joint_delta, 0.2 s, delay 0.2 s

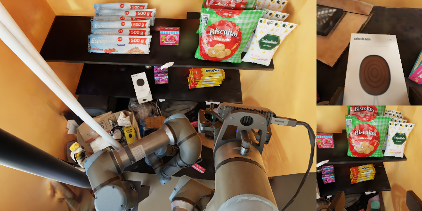R joints 68 -147 109 -105 -81 -14, 273 -145 1024, 80 -17 -58, -13 -99 11, 88. L joints 35 11 108 -246 -107 22, 308 -126 66, 8 -66 -75, -99 -12 0, 88. Camera 82 0 1462, 39 8 -92, 9 -99 -5

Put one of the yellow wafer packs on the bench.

L510390639433536464500
